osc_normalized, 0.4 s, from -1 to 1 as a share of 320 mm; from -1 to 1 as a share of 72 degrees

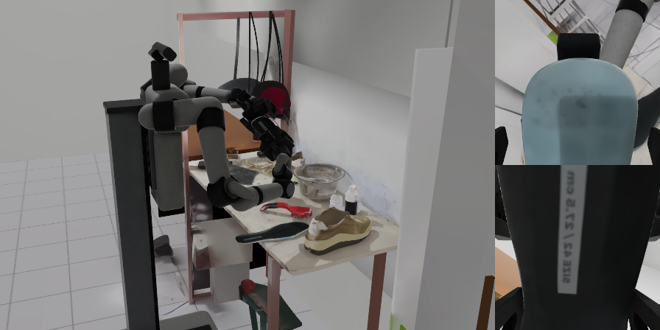R 381 -19 313, 4 91 42, 72 -32 62, 64. L 345 -23 354, -13 -93 -34, -72 33 -61, 89. Camera -363 -1632 837, 35 87 -34, 93 -37 0

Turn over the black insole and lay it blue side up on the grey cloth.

[0.000, 0.000, 0.000, 0.002, 0.001, -0.001, -0.30, -0.002, -0.009, -0.002, 0.003, 0.001, 0.001, -0.07]
